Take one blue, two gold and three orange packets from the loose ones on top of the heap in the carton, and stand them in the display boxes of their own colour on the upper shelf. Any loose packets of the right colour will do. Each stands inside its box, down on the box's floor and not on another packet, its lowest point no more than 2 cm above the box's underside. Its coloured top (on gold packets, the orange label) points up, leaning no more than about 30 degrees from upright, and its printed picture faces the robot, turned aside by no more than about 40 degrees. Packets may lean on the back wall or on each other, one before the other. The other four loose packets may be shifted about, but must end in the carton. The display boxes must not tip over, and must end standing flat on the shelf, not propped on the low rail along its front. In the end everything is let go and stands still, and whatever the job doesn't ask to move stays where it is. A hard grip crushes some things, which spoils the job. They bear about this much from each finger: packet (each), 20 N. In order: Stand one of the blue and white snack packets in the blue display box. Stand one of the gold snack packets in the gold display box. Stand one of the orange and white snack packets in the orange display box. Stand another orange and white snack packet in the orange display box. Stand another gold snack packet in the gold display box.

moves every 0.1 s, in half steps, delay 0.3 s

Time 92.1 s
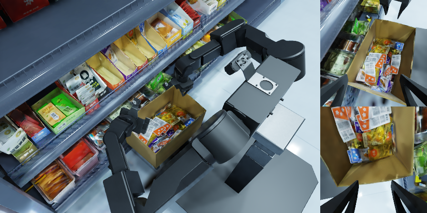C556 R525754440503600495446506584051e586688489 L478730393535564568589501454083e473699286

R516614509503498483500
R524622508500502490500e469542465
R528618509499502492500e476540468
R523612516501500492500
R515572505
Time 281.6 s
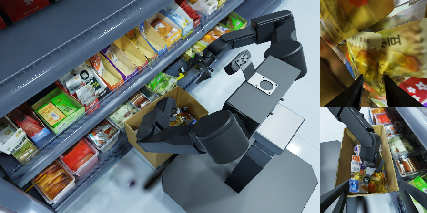C556 R536732449435561454442499581083e637677491 L507806434486598517524520405033e484722366

L505488493521498504500
L505488493521500504500
L507488493521500502495
L507490493521498502495
L507490493521498504500
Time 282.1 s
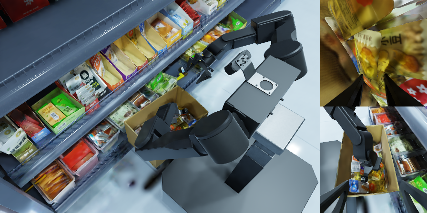C556 R536732449435561454442499581083e637677491 L506804434481593531524535409033e483724359

L507488495521498504500
L509492494512500500500
L509494492
L507496495
L507496495
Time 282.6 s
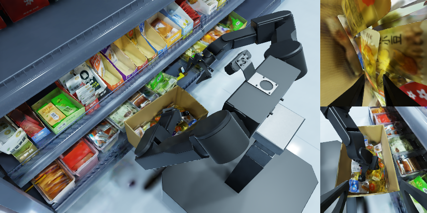C556 R536732449435561454442499581083e637677491 L506803434476586545524550417029e483727352

L500500500500500500500
hold
hold
L497502496
L495500497
L497500496
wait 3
L500498502506502497500
L502498502513506494500
L502496502517508493500
L504496499515508495500
L504496499515508495500
L504496501515508493500
